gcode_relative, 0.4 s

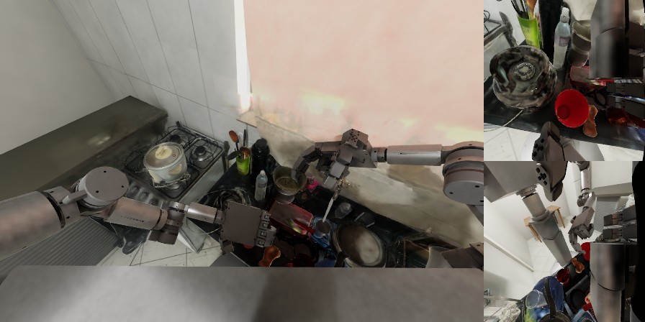R 320 -231 486, -77 50 -39, -43 4 90, 107, tips -104 -22 158, -169 -135 148, -148 -159 148, -51 -80 42, -34 -101 42. L 267 -8 205, 43 7 -90, 41 -90 13, 122, tips -106 26 157, -172 156 140, -149 178 141, -46 83 41, -28 103 40. Base. Camera 36 1 906, 66 1 -75, 1 -100 -1

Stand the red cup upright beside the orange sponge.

T1 G91 G1 X0.0 Y-0.1 Z-1.1 A0.0 B0.0 C0.0 S105.0
T2 G91 G1 X-4.8 Y25.2 Z72.9 A0.2 B0.0 C-0.2 S120.9
M100 (base) 0.0 0.0 -0.1
